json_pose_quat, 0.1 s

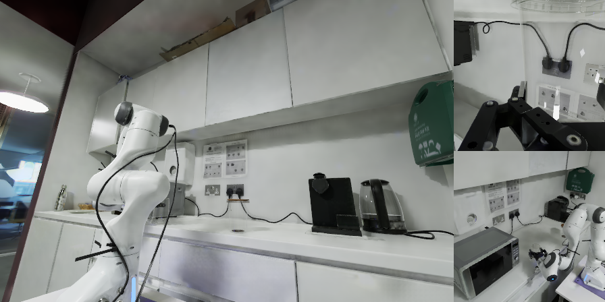R 398 278 498, 85 -53 -6, 53 85 -1, 80. Camera -365 -583 530, 83 49 26, 50 -86 2
{"arm": {"position": [0.398, 0.278, 0.498], "rotation": [0.660, 0.199, 0.699, -0.192], "gripper": 0.080}}

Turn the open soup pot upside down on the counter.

{}
